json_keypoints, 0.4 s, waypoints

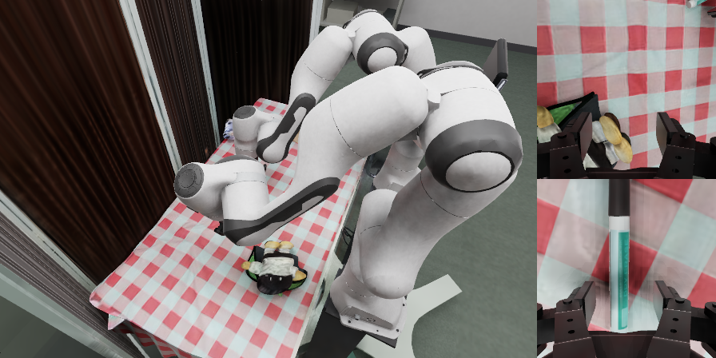R 504 8 28, 0 0 -100, -92 -40 0, 44. L 375 274 202, -2 -42 -91, -4 -91 42, 48. Camera 66 684 934, 31 -59 -75, -89 -46 0
{"right": {"points": [503.4, 8.3, 147.9, 532.7, 20.9, 27.9, 474.3, -4.4, 27.8]}, "left": {"points": [377.0, 324.7, 310.5, 373.8, 243.3, 216.1, 376.4, 304.8, 187.3]}}

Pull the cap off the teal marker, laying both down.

{"right": {"points": [506.5, 10.5, 142.8, 535.6, 23.1, 22.7, 477.2, -2.6, 22.8]}, "left": {"points": [376.8, 325.1, 309.6, 373.7, 243.4, 215.4, 376.4, 304.7, 186.6]}}
